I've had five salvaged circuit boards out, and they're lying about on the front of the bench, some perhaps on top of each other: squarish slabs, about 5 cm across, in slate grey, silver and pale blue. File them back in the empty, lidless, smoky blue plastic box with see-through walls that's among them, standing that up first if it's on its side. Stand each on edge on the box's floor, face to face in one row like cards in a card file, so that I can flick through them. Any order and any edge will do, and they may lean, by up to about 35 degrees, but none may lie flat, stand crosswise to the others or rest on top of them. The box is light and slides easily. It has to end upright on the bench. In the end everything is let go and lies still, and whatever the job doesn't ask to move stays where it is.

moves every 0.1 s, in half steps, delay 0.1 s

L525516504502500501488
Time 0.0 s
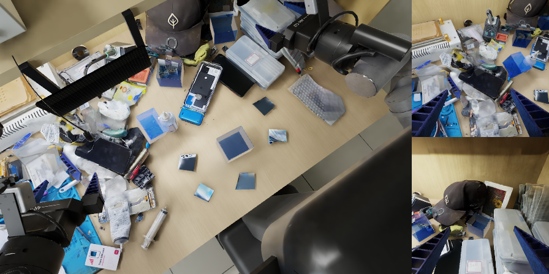C575 R540631366436527572575500566104e630623269 L426631262489558581599499514104e482604165

L551530510504502501488
L561536513504504498493
L558534511504502501488
L562536512504502501488
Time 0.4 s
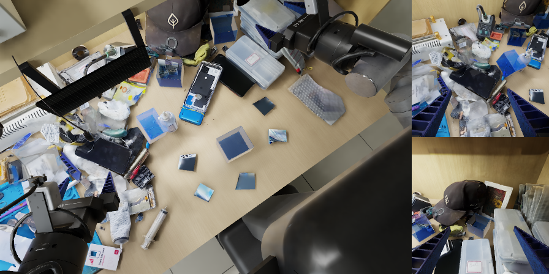C575 R540631366436527572575500566104e630623269 L434637263490555583599499513090e490607165

L560534512504504501493
L558532513504504501489
L561536513504502501489
L560534512504502498494
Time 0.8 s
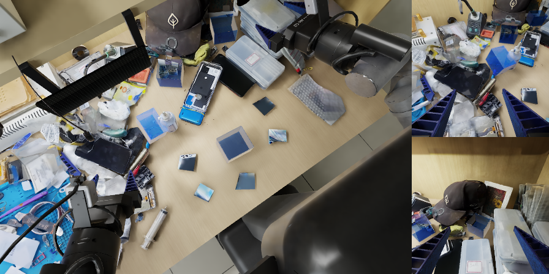C575 R540631366436527572575500566104e630623269 L446644266490553584599500511074e501610165

L560534512504504498494
L561536513504506501495
L560534512503506500500e527488486
L558534511503508500500e515480478
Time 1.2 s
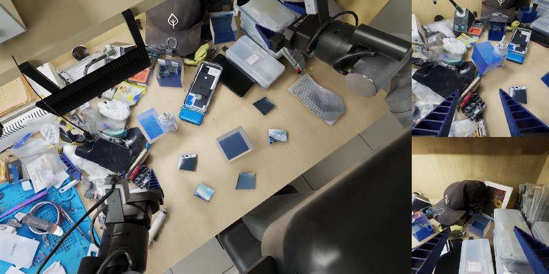C575 R540631366436527572575500566104e630623269 L458651268493550586600500508067e511612165

L564538510503510500500
L559536509503508497500
L558536511504508498500e503484484
L558536511503508500500e491480480
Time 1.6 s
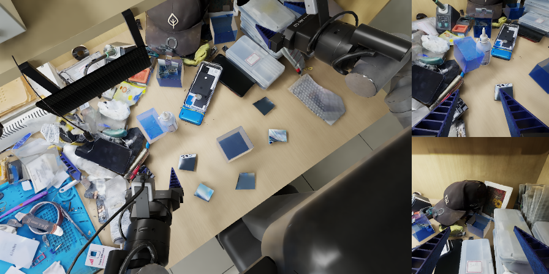C575 R540631366436527572575500566104e630623269 L469658270498548588600501502067e514609163

L557536505500508497500
L535522505
L523524503501502498500e433468475
L520526503e409460473
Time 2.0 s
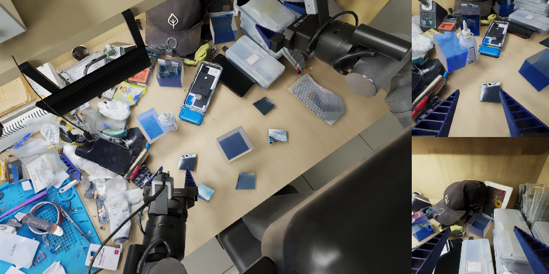C575 R540631366436527572575500566104e630623269 L477663272501547588600500498067e511606159

L524530499498504499500
L519522502
L513518503500502500500e432478502
L512514502e421472503
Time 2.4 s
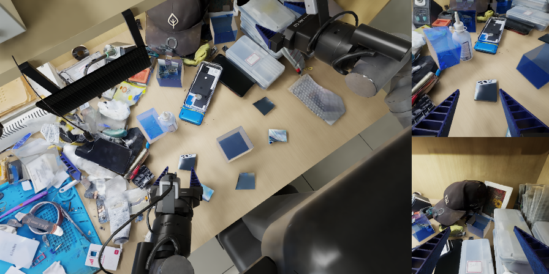C575 R540631366436527572575500566104e630623269 L480668272502547588600500497067e498601157

L513512500
L510510500501504498500
L506510502e453486511
L507512501
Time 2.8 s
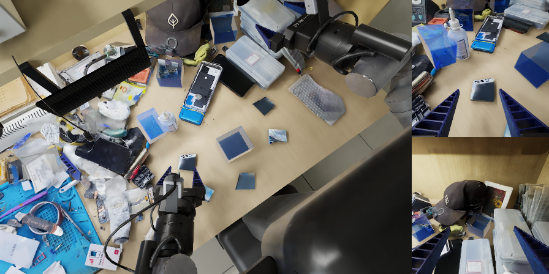C575 R540631366436527572575500566104e630623269 L482670273503547588600500496067e487597158

L508510499
L503506500
hold
hold
